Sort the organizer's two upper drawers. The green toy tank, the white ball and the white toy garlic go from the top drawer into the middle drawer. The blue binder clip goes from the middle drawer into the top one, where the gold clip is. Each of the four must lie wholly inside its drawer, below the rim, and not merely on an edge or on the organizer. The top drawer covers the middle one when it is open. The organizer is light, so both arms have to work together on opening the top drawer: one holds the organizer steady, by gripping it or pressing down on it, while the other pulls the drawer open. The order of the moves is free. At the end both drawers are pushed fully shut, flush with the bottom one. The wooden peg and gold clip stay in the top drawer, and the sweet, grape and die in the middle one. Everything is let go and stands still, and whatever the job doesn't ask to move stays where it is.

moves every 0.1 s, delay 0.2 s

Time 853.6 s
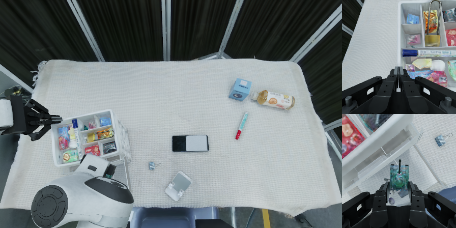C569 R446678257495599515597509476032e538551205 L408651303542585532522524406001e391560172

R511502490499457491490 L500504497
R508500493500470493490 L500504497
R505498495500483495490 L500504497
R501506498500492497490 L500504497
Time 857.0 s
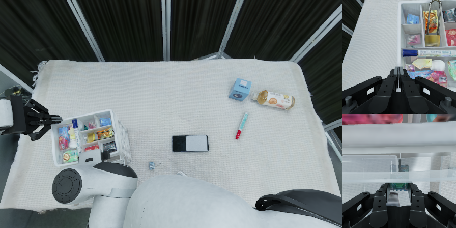C569 R447692262498599511597500524032e536558225 L408651303542585532522524406001e391560172

R502499499501500500511 L500504497
R502499499501500500506 L500504497
R501498500 L500504497
R500498501 L500504497
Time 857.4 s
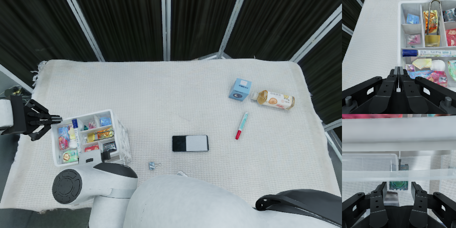C569 R447692261498599511597500524043e536558225 L408651303542585532522524406001e391560172

R500497502 L500504497
R500498501 L500504497
L500504497
L500504497
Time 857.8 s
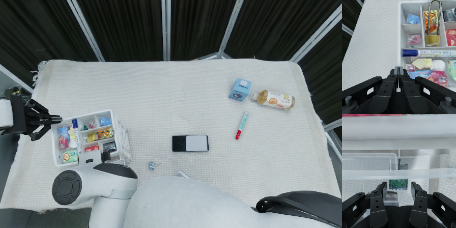C569 R448692261498599511597499524043e536558225 L408651303542585532522524406001e391560172

L500504497
R499480498 L500504497
R500460496 L500504497
R502442497498500500493 L500504497
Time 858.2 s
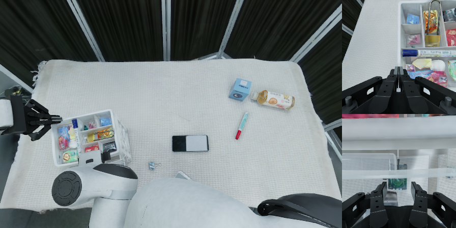C569 R448691261498599512597499524043e536556221 L408651303542585532522524406001e391560172

R508432502498499498493 L500504497
R512434507498498497485 L500504497
R510438510498498497491 L500504497
R506448515497498497487 L500504497
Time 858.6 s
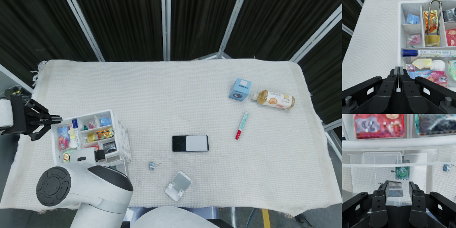C569 R447677260496600508597502522036e538553211 L408651303542585532522524406001e391560172

R502456518495498498495 L500504497
R499471526493498500495 L500504497
R496483534491498501500 L500504497
R495493527491498502500 L500504497
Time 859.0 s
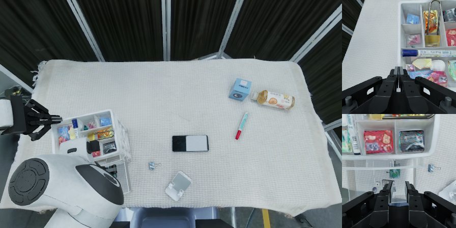C569 R450661265501599511597497522022e538550196 L408651303542585532522524406001e391560172

R493499516491497502500 L500504497
R492502506491497502500 L500504497
R492502501493496501500 L500504497
R493500501494496500500 L500504497
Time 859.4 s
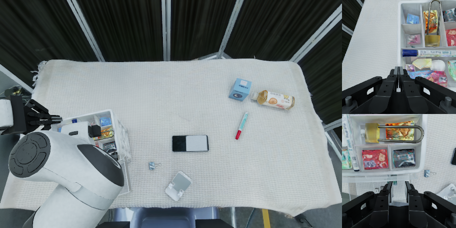C569 R450659272500600508598498521022e539550200 L408651303542585532522524406001e391560172

R494499501495496500500 L500504497
R493499501495497501500 L500504497
R494500500496498501500 L500504497
R497501500 L500504497
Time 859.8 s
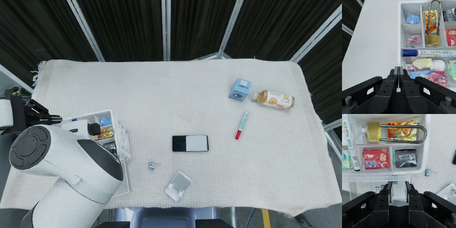C569 R450659272500600505597498523022e539551203 L408651303542585532522524406001e391560172

L500504497
L500504497
R502499500 L500504497
R502499501 L500504497
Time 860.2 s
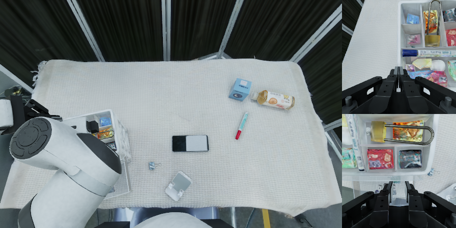C569 R448659272499600502597500524022e539551207 L408651303542585532522524406001e391560172

R502499501 L500504497
R502499500 L500504497
R502499500 L500504497
R502499500 L500504497
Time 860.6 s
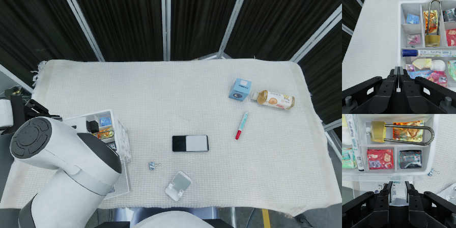C569 R448660272499600502597500524022e540551207 L408651303542585532522524406001e391560172

R502499500 L500504497
R502509500 L500504497
R502519501 L500504497
R501526500 L500504497
R498532499 L500504497
R495532499499502502500 L500504497
R493531498498502503500 L500504497
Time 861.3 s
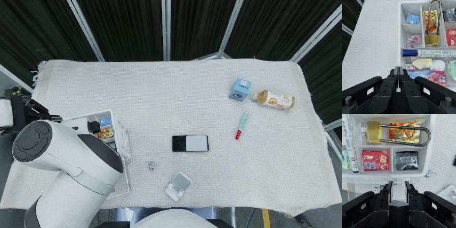C569 R450663273502600504597497525022e540552209 L408651303542585532522524406001e391560172

R492524497498502503500 L500504497
R492517497498501503500 L500504496
R493512497499501503500 L500504496
R493509497 L500504496
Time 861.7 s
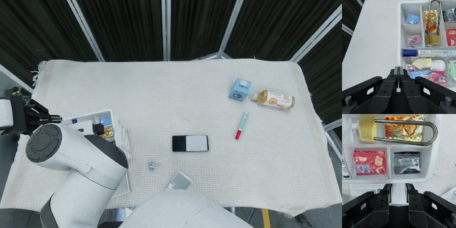C569 R450668273502600503597498525022e540553214 L408651303542585532522524406001e391560172

R494509497 L500504496
R494509497 L500504496
R494509497 L500504496
R494509497 L500504496
R495508497 L500504496
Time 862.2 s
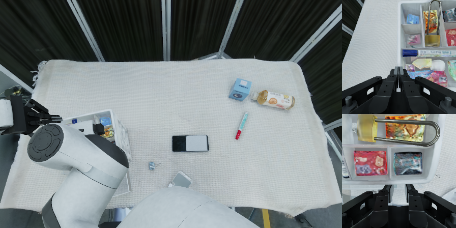C569 R450668273501600503597498525022e540553214 L408651303542585532522524406001e391560172

R495508497 L500504496
R495508497 L500504496
R495508497 L500504496
R495508497 L500504496
R495508497 L500504496
R495508497 L500504496
R495508497 L500504496
R495508497 L500504496
R496509495 L500504496
R496509493 L500504496
R498510486498501502500 L500504496
R500510479497501501500 L500504496
R503510465496501501500 L500504496
R507510451495502501500 L500504496
R510510439494501500500 L500504496
R513510435495500500500 L501504496
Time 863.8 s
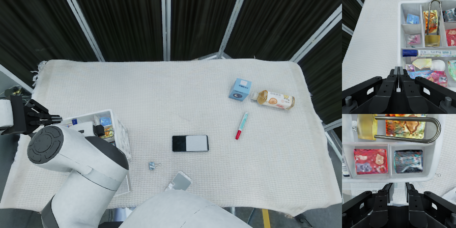C569 R450668270501600502597499524022e540552210 L408651303542585532522524406001e391560172

R516510436496499499500 L501504496
R518509437496499499500 L501504496
R517508442496499499500 L501504496
R516506446496499499500 L501504496
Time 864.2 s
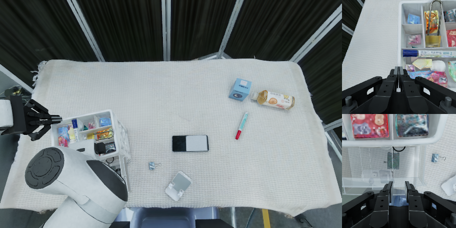C569 R452668255501600498597500523022e538550195 L408651303542585532523524406001e391560172

R512506461497499500500 L501504496
R510506474497499500500 L501504496
R507506485497499500500 L501504496
R507507490496499500500 L501504496
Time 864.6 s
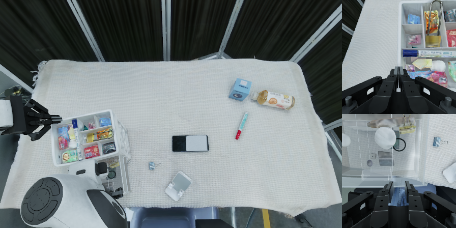C569 R454668244502600497597499523022e538550183 L408651303542585532523524406001e391560172

R506507490496499500500 L501504496
R506507490496499500500 L501504496
R506507490497499500500 L501504496
R506507490 L501504496
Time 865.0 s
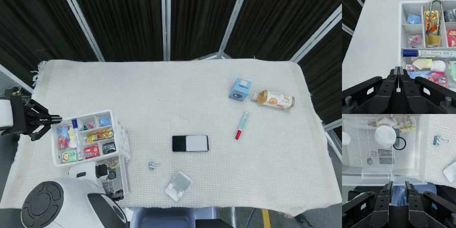C569 R455668244501600497597500523022e539550181 L408651303542585532523524406001e391560172

R506507490 L501504496
R506507490 L501504496
R506507490 L501504496
R506507490 L501504496
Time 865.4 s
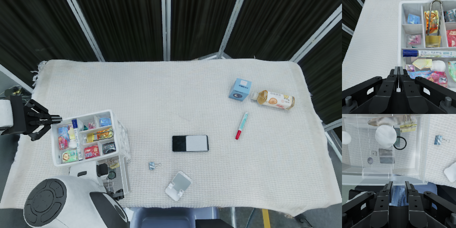C569 R455668243500600496597501524022e539550181 L408651303542585532523524406001e391560172

R506507490 L501504496
R505495493 L501504496
R505483496 L501504496
R501477500500497499500 L501504496
R495471506503494500500 L501504496
R484475511507486503500 L501504496
R477481513510480505500 L501504496
R470490516514472507506 L501504496
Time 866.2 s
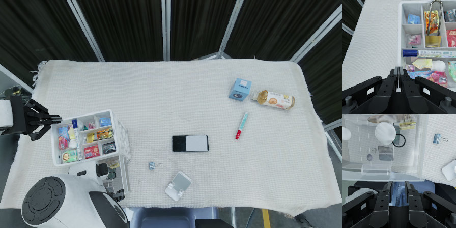C569 R455666243501600495596501527022e539551180 L408651303542585532523524406001e391560172

R465497519517466509506 L501504496
R460504519518462509510 L501504496
R458510518518460510500 L501504496
R456512517517459510507 L501504496
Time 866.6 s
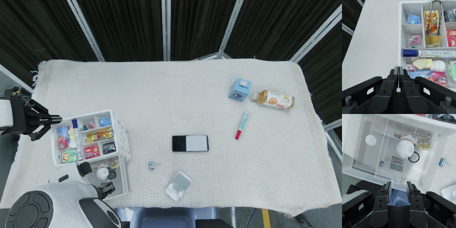C569 R446663248492599510582501557028e539550181 L408651303542585532523524406001e391560172

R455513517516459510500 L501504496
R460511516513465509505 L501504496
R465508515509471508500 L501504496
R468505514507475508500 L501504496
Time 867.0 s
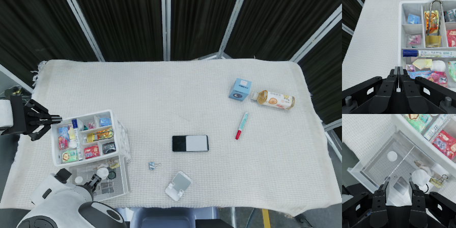C569 R436666252479595521556494582035e538550189 L408651303542585532523524406001e391560172

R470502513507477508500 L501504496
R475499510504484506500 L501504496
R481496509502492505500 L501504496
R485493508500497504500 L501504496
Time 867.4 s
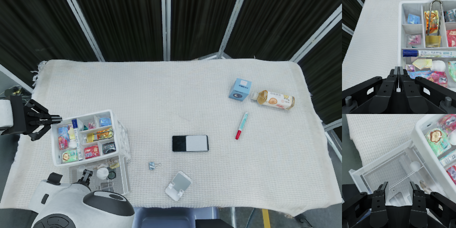C569 R429670254468592523533488594037e537551202 L408651303542585532523524406001e391560172

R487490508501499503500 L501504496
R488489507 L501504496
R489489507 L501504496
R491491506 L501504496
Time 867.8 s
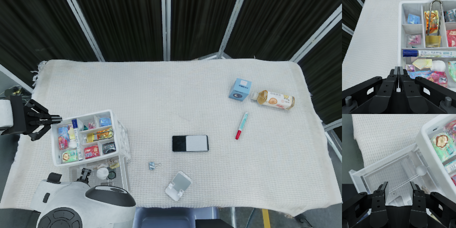C569 R428671254466591522528488595037e538552207 L408651303542585532523524406001e391560172

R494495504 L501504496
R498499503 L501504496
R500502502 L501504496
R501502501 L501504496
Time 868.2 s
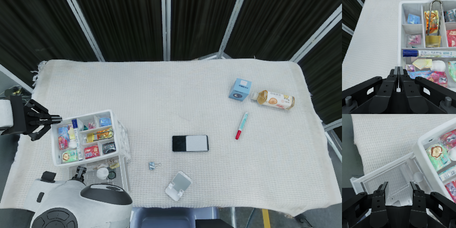C569 R425667256464590523528487595037e538552207 L408651303542585532523524406001e391560172

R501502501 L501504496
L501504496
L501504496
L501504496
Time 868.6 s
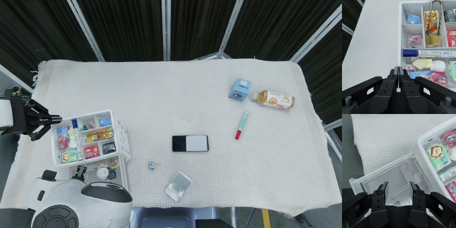C569 R425668256464590522528488595037e538552209 L408651303542585532523524406001e391560172

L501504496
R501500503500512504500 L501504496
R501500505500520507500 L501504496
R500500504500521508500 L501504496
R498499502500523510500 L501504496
